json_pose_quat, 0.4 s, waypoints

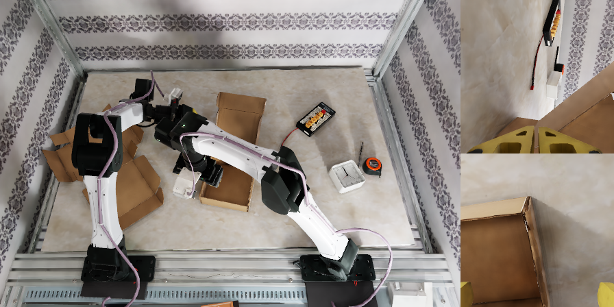R 236 81 107, -2 -1 -100, 35 94 -1, 74. L 453 102 104, 8 -95 -30, 5 -30 95, 0. Camera -179 -23 966, 50 1 -87, 0 -100 -2
{"right": {"position": [0.236, 0.081, 0.107], "rotation": [0.008, -0.178, -0.984, 0.005], "gripper": 0.074}, "left": {"position": [0.453, 0.102, 0.104], "rotation": [0.589, 0.807, 0.041, 0.018], "gripper": 0.000}}

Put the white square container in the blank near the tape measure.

{"right": {"position": [0.238, 0.035, 0.144], "rotation": [0.006, -0.378, -0.926, 0.007], "gripper": 0.093}}
